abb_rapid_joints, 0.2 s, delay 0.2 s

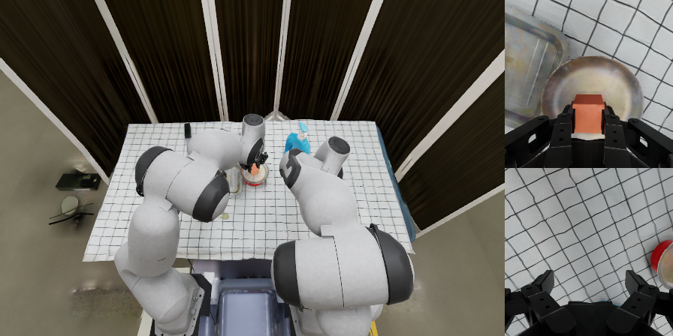R joints -34 -24 37 -160 36 140 134, 375 -231 164, 7 14 -99, 43 89 16, 85. L joints -44 24 15 -120 -10 143 -89, 514 -24 81, -1 0 -100, 38 -92 0, 26. Camera -112 -34 1114, 52 1 -85, 2 -100 0
T_ROB_R: MoveAbsJ [-34.1,-23.8,37.0,-160.4,36.1,139.8,134.1], vmax, fine, tool0;
T_ROB_R: g_MoveTo 84.9;
T_ROB_L: MoveAbsJ [-43.5,24.2,15.5,-120.0,-10.2,142.5,-88.6], vmax, fine, tool0;
T_ROB_L: g_MoveTo 26.2;

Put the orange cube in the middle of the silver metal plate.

T_ROB_R: MoveAbsJ [-34.1,-23.7,37.0,-160.3,36.1,139.8,134.1], vmax, fine, tool0;
T_ROB_R: g_MoveTo 85.0;
T_ROB_L: MoveAbsJ [-43.6,25.0,15.2,-119.5,-10.6,142.9,-88.7], vmax, fine, tool0;
T_ROB_L: g_MoveTo 0.4;
